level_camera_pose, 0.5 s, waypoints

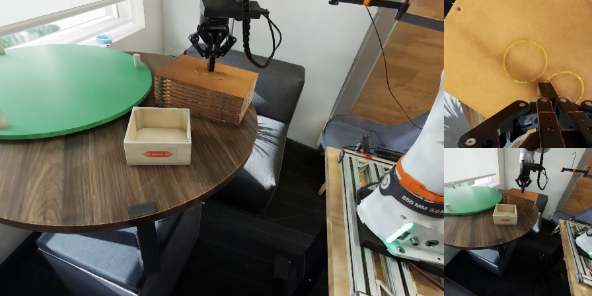R 2 283 680, 2 100 -2, -94 1 -33, 3. Camera 391, 8 65 76, 99 -12 0
R500571420502600498406501467003

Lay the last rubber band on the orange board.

R496570421500600500405500468000
